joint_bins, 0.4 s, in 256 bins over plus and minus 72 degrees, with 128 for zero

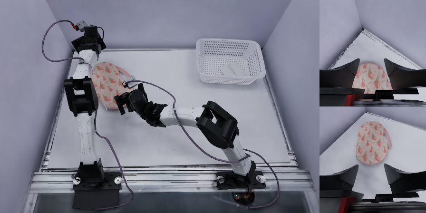R joints 60 125 86 18 22 11, 350 192 116, 75 57 -35, 58 -81 -6, 87. L joints 3 142 130 -23 -24 -21, 647 404 135, 71 46 -53, 58 -81 7, 85. Camera -167 42 954, 49 0 -87, -1 -100 0

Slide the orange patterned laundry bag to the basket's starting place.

128 128 127 129 128 128 255 128 128 127 128 128 128 251
